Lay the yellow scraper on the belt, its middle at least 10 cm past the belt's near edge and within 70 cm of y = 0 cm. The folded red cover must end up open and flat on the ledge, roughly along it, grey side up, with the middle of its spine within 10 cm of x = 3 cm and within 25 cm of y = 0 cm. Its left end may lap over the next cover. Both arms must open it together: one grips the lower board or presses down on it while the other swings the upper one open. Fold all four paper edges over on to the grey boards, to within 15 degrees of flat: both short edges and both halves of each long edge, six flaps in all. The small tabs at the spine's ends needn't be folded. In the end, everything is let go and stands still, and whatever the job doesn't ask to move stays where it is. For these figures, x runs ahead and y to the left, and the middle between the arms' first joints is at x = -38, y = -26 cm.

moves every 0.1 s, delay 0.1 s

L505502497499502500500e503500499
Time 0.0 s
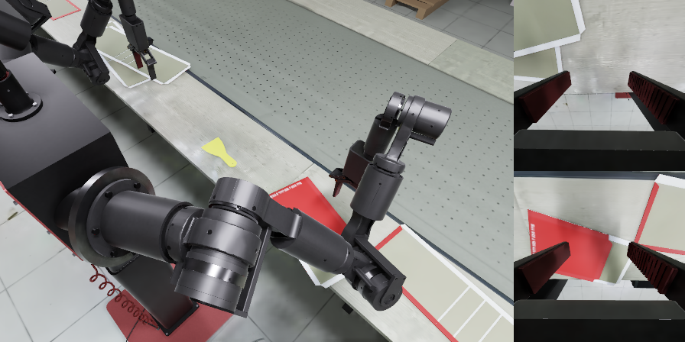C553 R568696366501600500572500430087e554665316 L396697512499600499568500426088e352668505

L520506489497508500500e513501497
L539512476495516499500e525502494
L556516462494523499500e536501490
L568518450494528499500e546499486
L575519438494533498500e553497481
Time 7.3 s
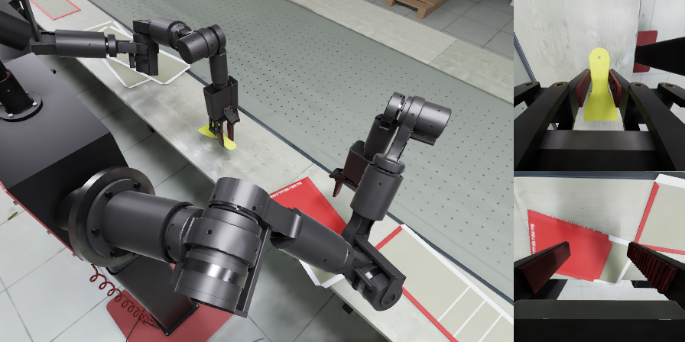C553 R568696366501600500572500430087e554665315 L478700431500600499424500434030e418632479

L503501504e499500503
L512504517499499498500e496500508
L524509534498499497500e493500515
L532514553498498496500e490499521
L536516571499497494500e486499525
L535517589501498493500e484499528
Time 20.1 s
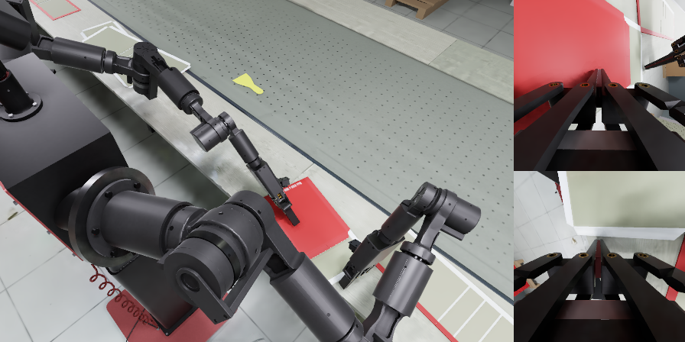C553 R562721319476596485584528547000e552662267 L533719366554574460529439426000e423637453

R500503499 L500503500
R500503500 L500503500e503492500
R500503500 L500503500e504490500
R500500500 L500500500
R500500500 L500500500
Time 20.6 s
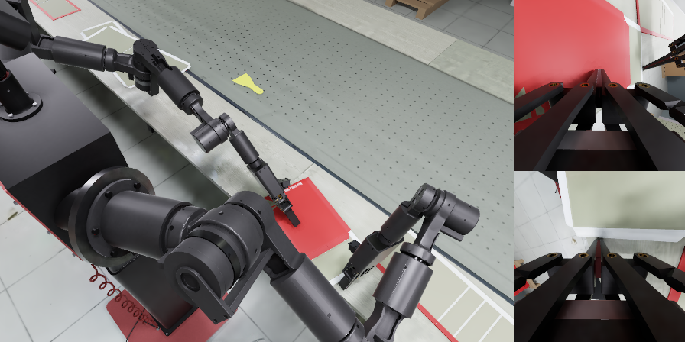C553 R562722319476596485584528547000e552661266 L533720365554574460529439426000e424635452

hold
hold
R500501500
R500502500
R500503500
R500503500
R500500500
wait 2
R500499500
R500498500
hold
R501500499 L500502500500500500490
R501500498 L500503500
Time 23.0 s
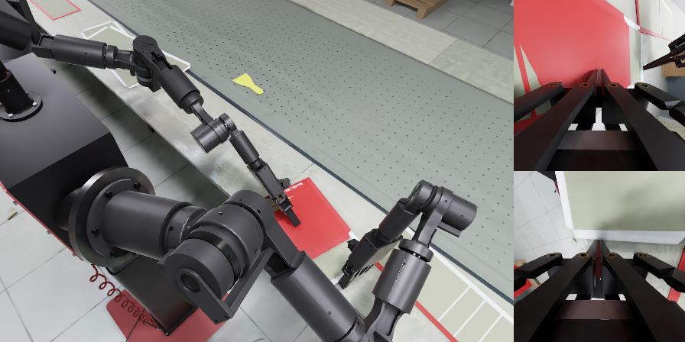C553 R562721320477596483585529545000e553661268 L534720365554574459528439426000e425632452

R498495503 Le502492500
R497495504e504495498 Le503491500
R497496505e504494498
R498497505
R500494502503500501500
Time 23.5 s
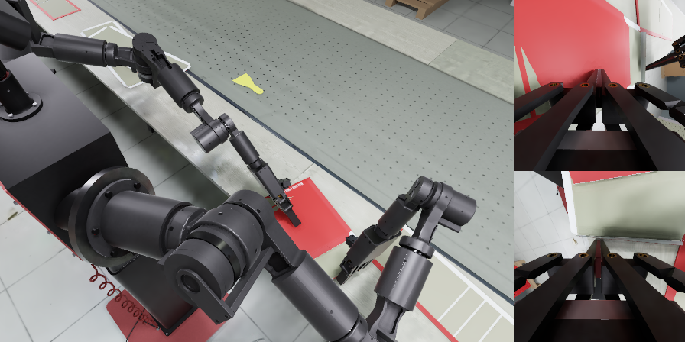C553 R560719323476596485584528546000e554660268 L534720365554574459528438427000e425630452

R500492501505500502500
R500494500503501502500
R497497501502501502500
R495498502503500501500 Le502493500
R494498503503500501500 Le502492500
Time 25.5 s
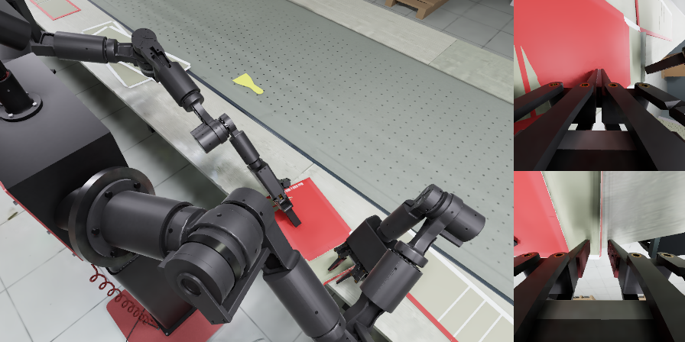C553 R557717325472596494548509413029e546671274 L534720365554573459529438427000e426626451

R500503499
R500503499
R500502500e505491490
R500502500e506489488
R501502498 Le502494499
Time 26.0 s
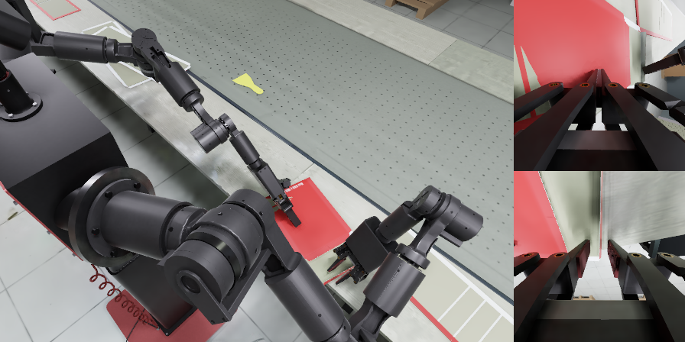C553 R557718325472596494548509413029e548668270 L534720365554573459528438427000e426626451

R501502499 Le502493499
R500502500500500500487
R500502499500500500487
R500503499500500500491e503494493
R500503500e503493493
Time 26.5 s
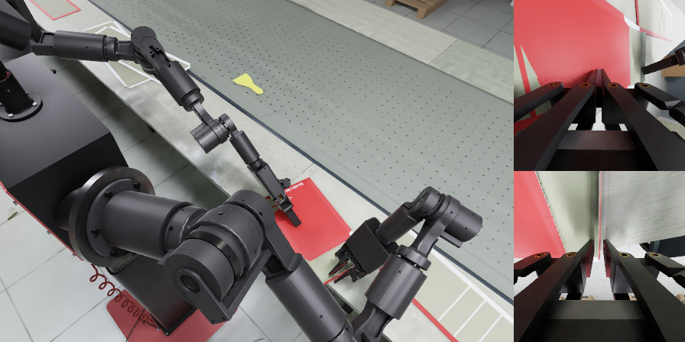C553 R557719325472596494548509413014e548667268 L534720365554573459528438427000e427625451

R500502499
hold
R500500500500500500486
R500501500500500500486
R500501500500500500493
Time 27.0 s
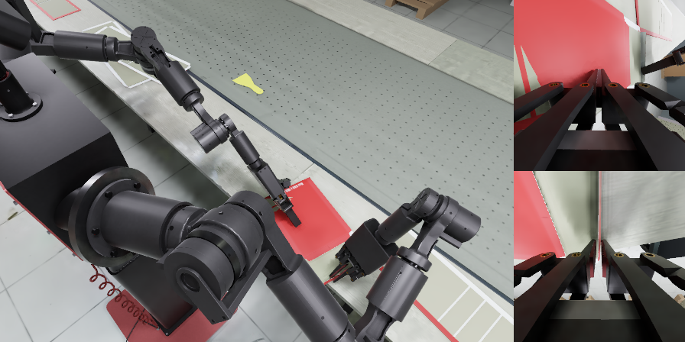C553 R557720324472596494547508412003e549666267 L534720365554573459528438427000e427625451

hold
hold
hold
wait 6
L499495501
L499489501
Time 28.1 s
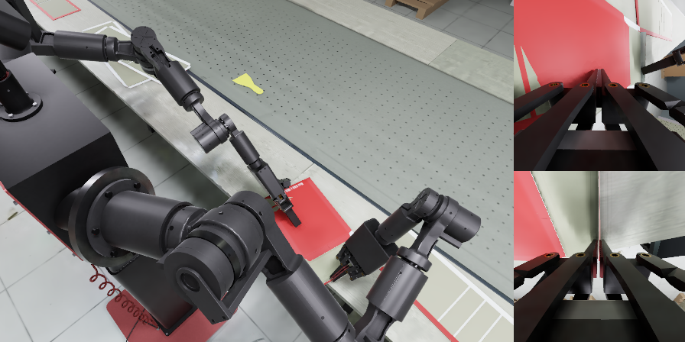C553 R557720325472596494547508412002e549666267 L533720365554574460529439426000e427624452

L500488500
R497500505 L498492503500500500540
R494499510 L495495507500499501540
R493499512500498500498 L494497509501499501540
R493499512e506497507 L495496508501500501533
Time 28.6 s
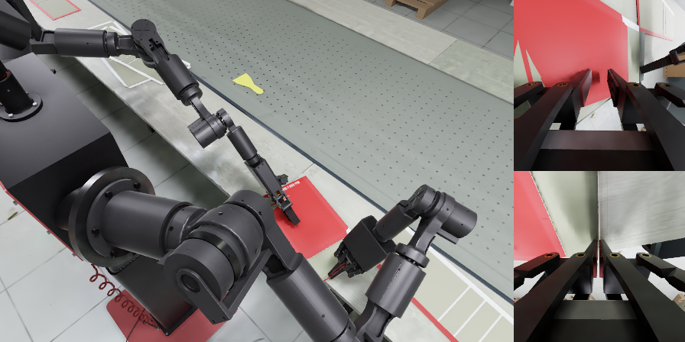C553 R555720328472596493549508413002e549666269 L531717367553575461531440427041e427621455

R492499512500498500498e506497506 L495496508501500501520
R493500512 L494497509501499502511
R495500509 L496497506
R494499509500499500498 L496497506
R492499511500498500499 L494497507501500501500
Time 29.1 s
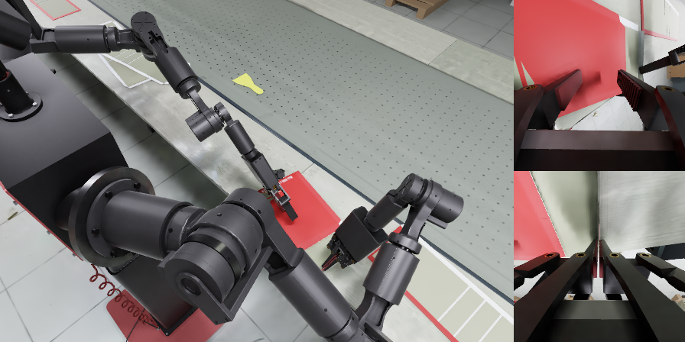C553 R551720333472596493551508414002e551666273 L528716371551577462533442426059e427618459

R492500512 L494497509
R492500512 L494496508501499501500
R491500512500498500499 L494496509501499502500
R491500512 L495496508
R494500508 L497497506
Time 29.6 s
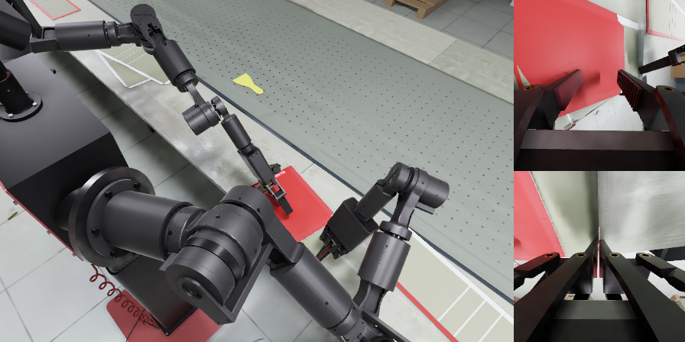C553 R547720339472596492553508416002e552667278 L524715376549579464535444425059e427615463

R494499508500499500499 L496498505501500501500
R492499511 L495499507
R491500512501498500499 L494499508501499501500
R491500511e503498507 L494499508501499502500
R491500511500499500499e503498509 L494499507
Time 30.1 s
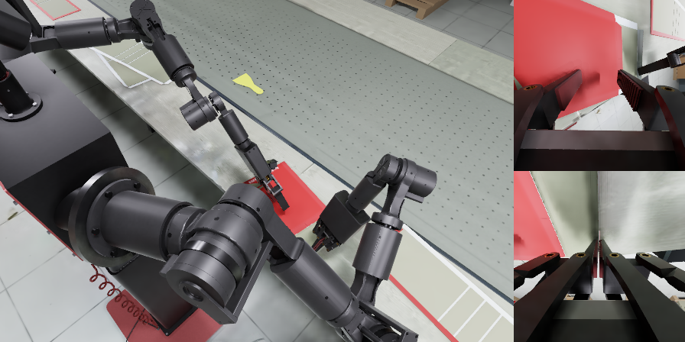C553 R543720344472596492555509417002e552668283 L522715380548581466537447424059e426613466

R491500511500498500499 L495499508500499501500
R494499508 L497499505
R493499508 L497499505501500501500
R491500510500499500499 L495500507
R491500511 L494499508501499502500
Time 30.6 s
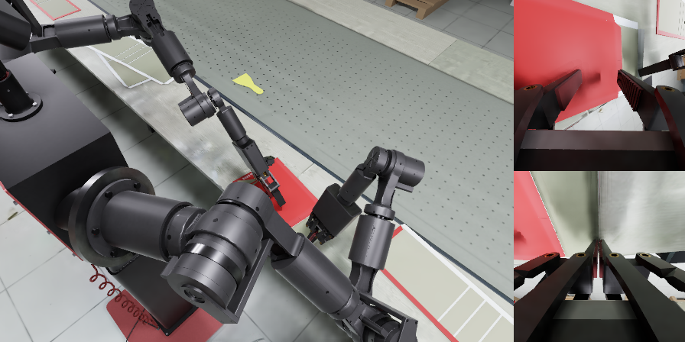C553 R539720349472596491557508418002e553668287 L519715383546582467538448424059e426612469

R490500511500498500499 L494499508
R490500511 L495499507
R490499511 L494499508501500501500
R494499507500499500499 L496499505
R495500506 L495499506501499502500
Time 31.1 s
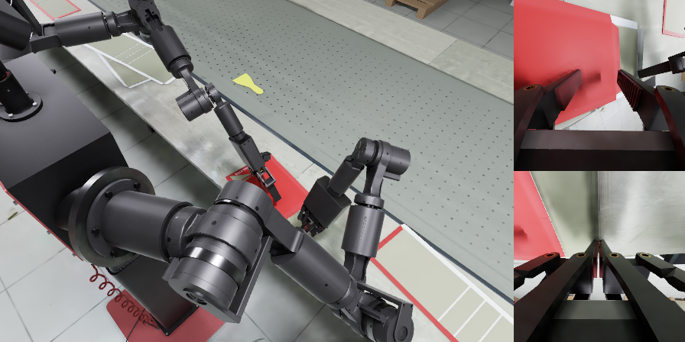C553 R534720354473596490558508419002e552669293 L516715387545584469540450423059e425610472

R493500508500499500499 L493500510
R492500508 L492499511501499502500
R492500508 L492499511
R492500508500499500499 L492499511501499502500
R492499508e502498508 L492500511501499503500
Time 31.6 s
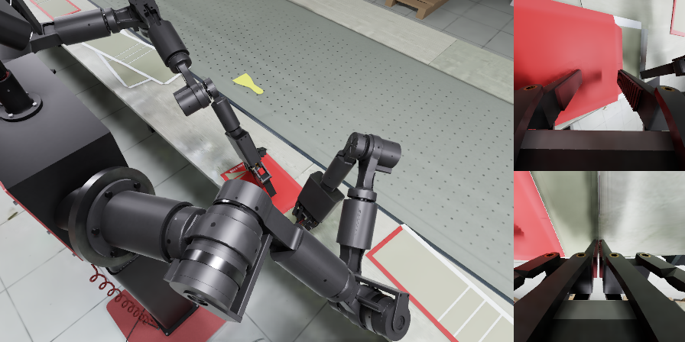C553 R530720358473596490560509420002e551669297 L512715393542586472544454423059e424608475

R492499508500499500499e502498507 L492499511501499502500
R493500508 L492499511501499502500
R495500506500499500499 L495499507
R494500505 L495499507501499501500
R493500507501499500499 L492500509502499502500
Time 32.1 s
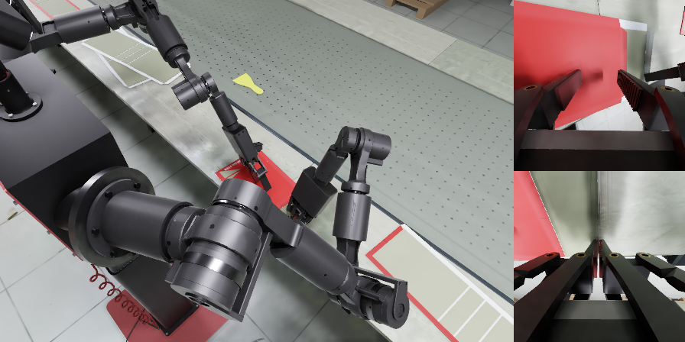C553 R527720360473596489561508421002e551669301 L508715397539588474547457423059e422607478

R492499508 L492500511502500502500
R491499509500499500499 L492499511501499502500
R491500509 L492499511501499503500
R491500509 L492500511501499503500
R491500508500499500499 L492500511501499502500
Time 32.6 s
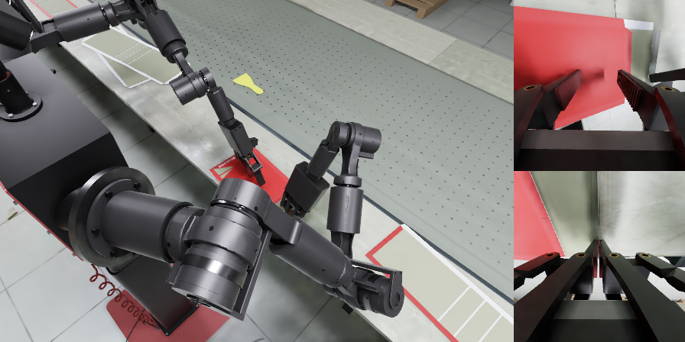C553 R522720365473596489563508422002e550670306 L503716404535591477550461422059e421605481

R493500506 L493499509501499501500
R492499507500499500499 L493499508501499502500
R491499508 L492500510502499502500
R490500509500499500499e500498510 L492500511502499502500
R490500509e500497509 L492500511501500503500
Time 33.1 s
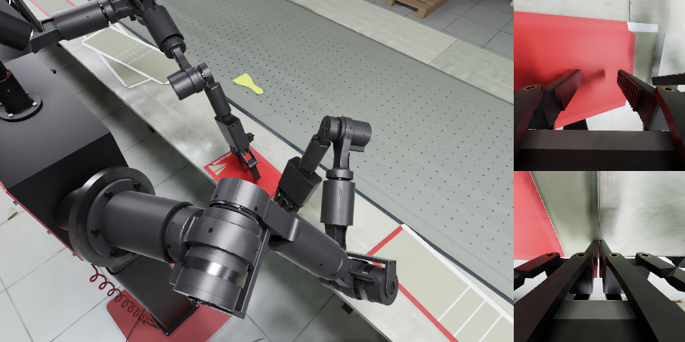C553 R518720369474596488564508423002e548671310 L499716409532593480552465422059e420603483

R490500509500498500499 L492500511501499503500
R490500509 L492500511502498503500
R491499509 L493499510502499502500
R490499509500499500499 L493499510501499502500
R489500509 L492500511501499503500
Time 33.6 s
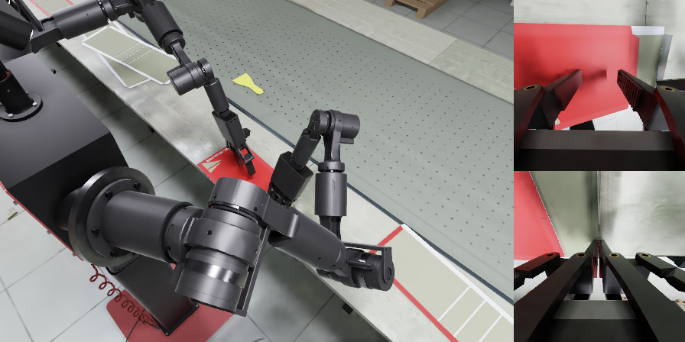C553 R513720373474596487566508425002e547670316 L494716415527595484555471422059e419602485

R489500509501499500499 L492500510502499503500
R489500509 L492500510502499503500
R488499510500499500499 L492500510501499503500
R488499510 L492500510501498502500
R492499507 L495499507
